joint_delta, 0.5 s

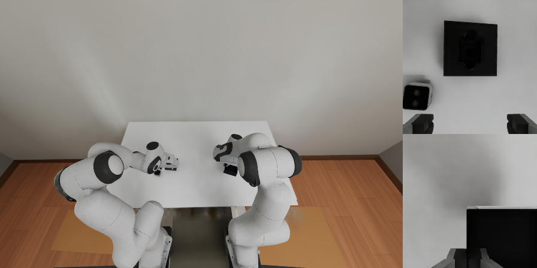R joints 2 16 4 -141 13 147 56, 444 -193 109, -16 13 -98, -29 -95 -7, 2. L joints 65 24 -57 -150 36 158 26, 420 230 110, 0 -13 -99, -9 -99 13, 68. Camera -104 16 1154, 62 -3 -78, -2 -100 2

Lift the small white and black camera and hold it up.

R527457481416421609498499 L496482573501572501550502
